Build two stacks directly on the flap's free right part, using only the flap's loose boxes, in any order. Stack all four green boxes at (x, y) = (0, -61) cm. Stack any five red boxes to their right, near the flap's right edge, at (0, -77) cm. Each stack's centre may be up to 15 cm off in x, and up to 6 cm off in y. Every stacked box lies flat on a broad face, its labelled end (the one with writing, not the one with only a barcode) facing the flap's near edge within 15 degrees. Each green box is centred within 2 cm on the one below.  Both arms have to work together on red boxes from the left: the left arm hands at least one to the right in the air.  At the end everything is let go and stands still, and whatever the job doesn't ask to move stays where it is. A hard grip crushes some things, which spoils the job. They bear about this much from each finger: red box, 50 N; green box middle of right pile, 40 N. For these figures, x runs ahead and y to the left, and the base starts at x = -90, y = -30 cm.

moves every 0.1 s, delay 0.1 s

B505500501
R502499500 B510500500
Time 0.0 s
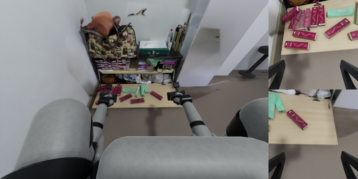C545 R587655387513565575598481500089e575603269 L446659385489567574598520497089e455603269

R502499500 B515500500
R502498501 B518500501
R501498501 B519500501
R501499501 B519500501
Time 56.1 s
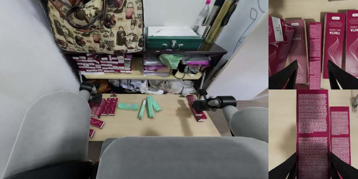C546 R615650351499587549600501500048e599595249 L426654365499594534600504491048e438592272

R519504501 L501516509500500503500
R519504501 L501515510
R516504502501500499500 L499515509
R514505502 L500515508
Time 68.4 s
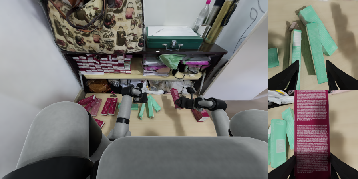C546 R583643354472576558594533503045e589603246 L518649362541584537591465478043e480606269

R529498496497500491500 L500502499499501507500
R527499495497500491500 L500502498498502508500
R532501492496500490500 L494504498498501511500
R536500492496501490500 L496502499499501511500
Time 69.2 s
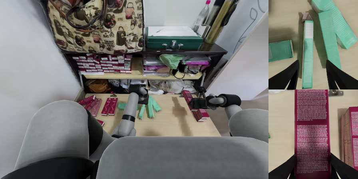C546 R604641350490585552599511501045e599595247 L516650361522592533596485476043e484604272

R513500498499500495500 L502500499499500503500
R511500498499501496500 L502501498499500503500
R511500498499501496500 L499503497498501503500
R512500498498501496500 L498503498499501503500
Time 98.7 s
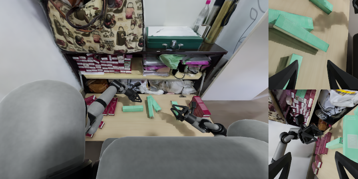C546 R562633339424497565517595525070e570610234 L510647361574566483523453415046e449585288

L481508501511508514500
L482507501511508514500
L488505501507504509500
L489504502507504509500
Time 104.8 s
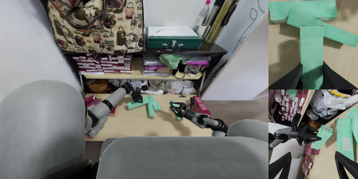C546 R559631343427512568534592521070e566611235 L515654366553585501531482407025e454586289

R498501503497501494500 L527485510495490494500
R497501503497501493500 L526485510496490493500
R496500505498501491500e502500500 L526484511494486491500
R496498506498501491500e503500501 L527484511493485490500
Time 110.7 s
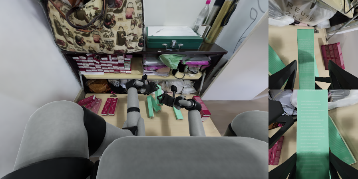C546 R547641362454559566581558505047e565611250 L540630377576551541561423482050e496598278

R532518490496500485500 L480514486495498513500e495506493
R527514491497501488500 L488515489496499510500
R527515490497501490500e508499494 L491515492496499509500
R530517488497500489500 L492515493496499510500
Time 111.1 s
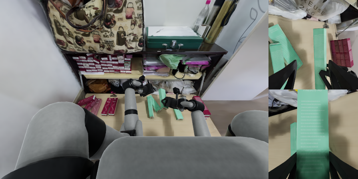C546 R557647359465569563590543503047e571610249 L534633372568562540571431486050e494600276

R533520486496500489500 L493515493496499511500
R522515489497500493500 L496510495497499507500
R516510494497500490500 L495514493496499510500
R514508495496500486500 L491520491495498514500
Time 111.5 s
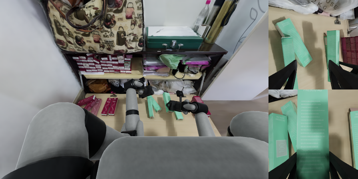C546 R568654355475577559595530501047e575609247 L530638370557573538581442491050e495600276

R510505496497500489500 L494515493496499509500
R507502499498500491500 L495513494496499508500
R508500501498500489500 L493514494496499510500
R505500501498499490500 L494513494497499510500
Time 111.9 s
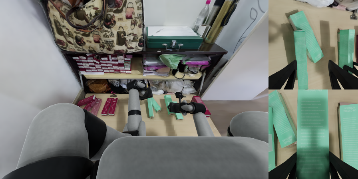C546 R570657352486583554599516500047e575609247 L528644368546582534588453495050e497600275

R506499502499500492500e492503504 L496509495498499507500
R507499502499500493500e490503503 L496508496497499505500
R500498502499500496500 L497508496497499505500
R500498501499500495500 L496508496498499506500e511497499
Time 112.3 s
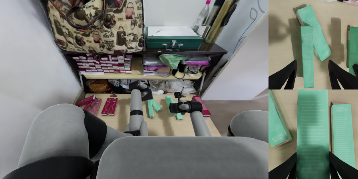C546 R572657352494585552600506501047e574609248 L527647366540586532591459496050e499599275

R503498502500500494500 L495508497498499506500e512497498
R505498503500500494500 L500507495498500503500
R504498502500501495500e493502503 L500504497498500503500
R503497502500501497500e493502502 L500502498
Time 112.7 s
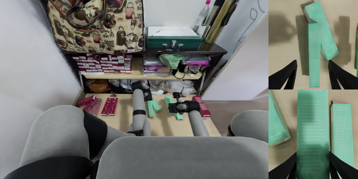C546 R573658352501586551600498501047e573609249 L525649365533589530594466498050e501598275

R499498502 L500501499
R500498502 L498501499
R500499501 L498502499
L498502499
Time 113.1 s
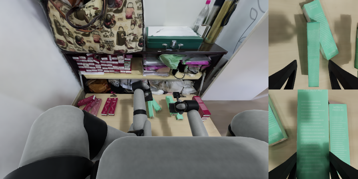C546 R573657352502586550600498500047e572609249 L525649365533590530594466498050e502598275

hold
hold
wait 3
R507502501 L503507501500499500500
R515505501 L506513503
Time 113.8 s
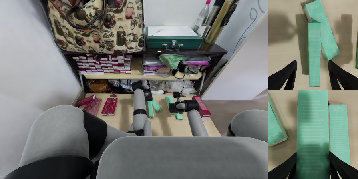C546 R573657352500586551600499501047e573609249 L526650365532590529595467499050e502598276

R522506501 L508516505
R523506500 L506516506501499500500
R521505501501499500500 L506514508
R520505502 L506512508
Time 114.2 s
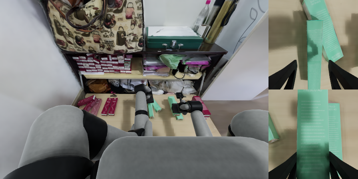C546 R580659353500586552600500501047e576608249 L528658365531591529595468500050e503597277

R519507501 L506511508
R517507501 L507510507e504495506
R514507501 L506509507e504495506
R513508501 L507508507
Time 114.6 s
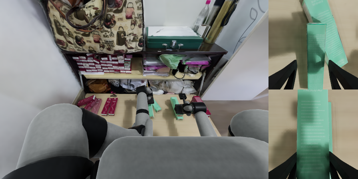C546 R586662353500586552600500501047e579607248 L530663367530591529595469500050e503595279

R509510501 L505508506
R508511501 L504506506
R506509501 L504505506
R504508501 L504505506
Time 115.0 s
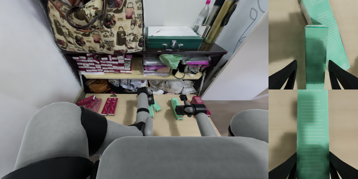C546 R588665353499586552600500501047e580607248 L531666368530591529595469500050e503594281

R504507501 L504504505
R503507500 L504503505
R502504501500500500524 L503500504501500499494
R502502501500500500524 L501498504501500499494
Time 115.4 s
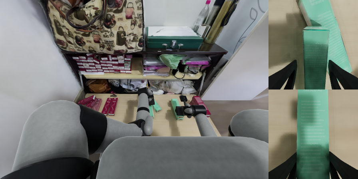C546 R589668352499586552600501501054e580607249 L532669369530591529595469500049e503593283

R502501500500500500516 L501498503501500499489
R502502500 L501499503501500499489
R501502500 L501499502501500499489
R501502499 L501499503501500499489
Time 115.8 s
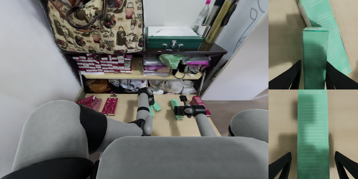C546 R589668353499585552600501501069e580607249 L532668369530591529595468500032e503592283

L501499502501500499489
L500499502501500500489
L500500501500500500489
L500500501500499500489
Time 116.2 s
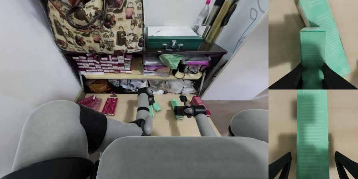C546 R589668353499586552600501501069e580607249 L532668370531590530595468500024e503592283

L500500501500500500494
L501500500500500500494
R500489495 L500493500500500500494
R500478490 L500486500500500500505
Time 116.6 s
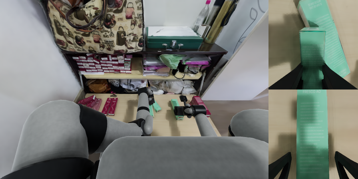C546 R589666352499585552600500501069e580607248 L532667370531590530595468500023e503592283

R493466488502500504500 L502474501500500499500
R485465483502499509500 L503468500500500498500
R468467485503498514500 L511460502502501492500e502503495
R456468490504498517500 L520455502503503487500e502502496
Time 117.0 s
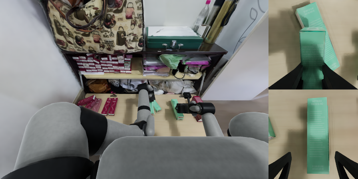C546 R586652349493583555600508502069e580607244 L533656371534589531594465499023e505593281

R455474494504498516500 L517466500502503489500
R464479495503499513500 L513479500501502489500
R472482495502499511500 L513487497501502490500
R479487496502499508500 L508490499501502493500
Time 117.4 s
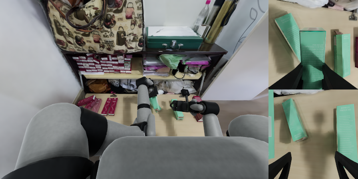C546 R568640347474576559596528507069e573610241 L540642372549581533586450494024e505593280

R483490497502500508500 L505493499501502494500
R483491496502500508500e498501495 L504497498501502493500
R483490496502499508500e501500495 L502498499501501494500
R491493497501500505500 L501499499501501495500e488506500
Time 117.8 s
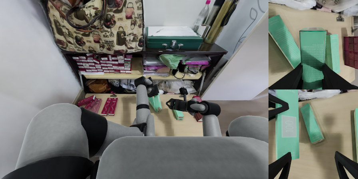C546 R561636347465571561592538509069e570611240 L542640372556576533582443492024e504594280

R493495497501500504500 L501499499501501495500e487506501
R492496497500500503500 L495503500
R493497497500500503500e504499497 L496503500500500499500
R492497498502499509500e509498492 L501498500501502493500
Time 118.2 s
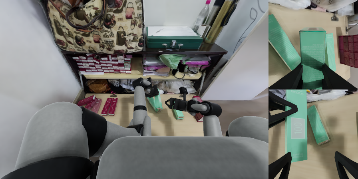C546 R559633347461568562590542510069e570611239 L543639372561572533578438490024e501596280

R495498498504499514500 L503495500502503487500
R497502496504498516500 L501496500503503486500
R494501495504498515500 L500496501503503488500e479508499
R497502496501499508500 L499498501502501493500e485505500
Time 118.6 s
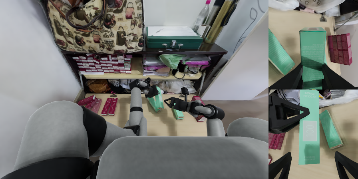C546 R556630347447553566579559516069e572610236 L545636372575557532564425484024e497597279

R498503497e505499496 L497502500
R499502499e505499498 L498503499
R502503499 L499503499
R501503499 L499503499
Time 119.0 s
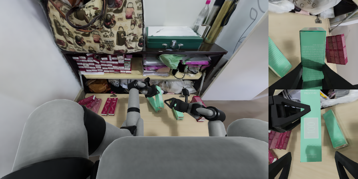C546 R556631346445552565577562516069e574609235 L545636372576556533563424484024e494598279

R500502499 L499503499
L499502499
hold
hold
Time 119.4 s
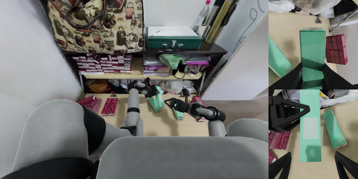C546 R556631346445552565577561516069e573610235 L545636372576556533563424484024e494598279

hold
R495504504
R490507508
R485510512500499501500
R487508516
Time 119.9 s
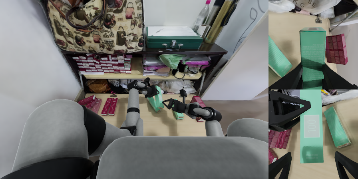C546 R552634347444552564576562516069e573610236 L545636372576556533563424484024e494598279

R488508516
R490508515501500500500e503500512
R491507514e504499511
R492506512 Le493501502
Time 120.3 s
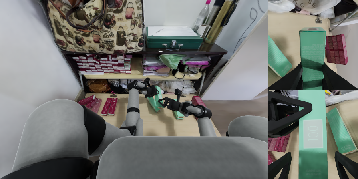C546 R547638352443552564576563516069e573610240 L545636372576556533563424484024e494598279

R494505510 Le493501503
R495505509 L499503500
R496504508 L502499501
R497503507 L502498500
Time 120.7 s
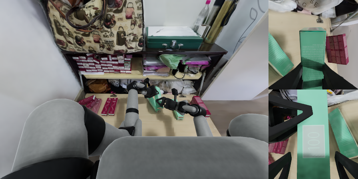C546 R544640355443552564576563516069e573610243 L544637372576557533563424485024e492599279

R499500505500500500494
R499499503500500500494
R500498503501500500489
R500499502501500500489
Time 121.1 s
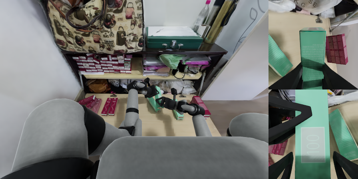C546 R544641357443552564576563516060e573610244 L545636372576556533563424484024e492599279

R499500501500500500489
R500500501500500500489
R500500501500500500489
R500500501500500500489
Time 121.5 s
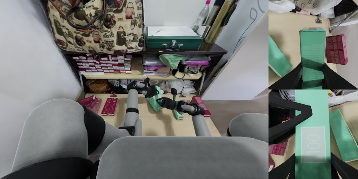C546 R544641357443552564576563516046e573610244 L544636372576556533563424484024e492599279

R500499501501500500489
R500499501501500500489
R500500500500500500494
R500500500500500500494
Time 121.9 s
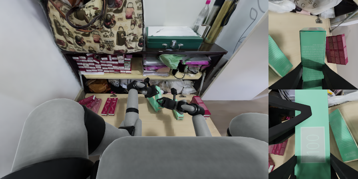C546 R544641357443552564576563516043e573610244 L544636372576556533563424484024e492599279

R500500500500500500494 L500500500500501500528
R500500501500500500505 L500500500500501500528
R501502501 L492496497500500500518
R503503501 L486492494
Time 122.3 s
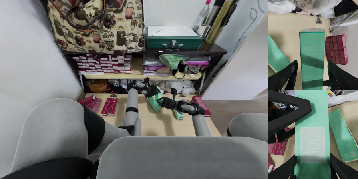C546 R544641357443552564576563516043e573610244 L544635372576556533563424483049e491599279

R505505500 L476488491501501501500
R507505501 L468492488501503503500
R508504501500500499500 L469495490501502503500e476508495
R507504501500500497500 L470501490502506503500e463506498
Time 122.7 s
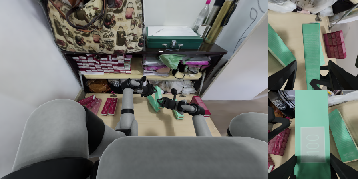C546 R545642357443552564576563516043e574609245 L535630368577555531562424480050e484601277

R507503501499500497500 L464507490504509505500
R507503500499500497500 L461507490505510505500
R506503500 L472506493503507504500
R507504499499501496500 L475506493503507504516
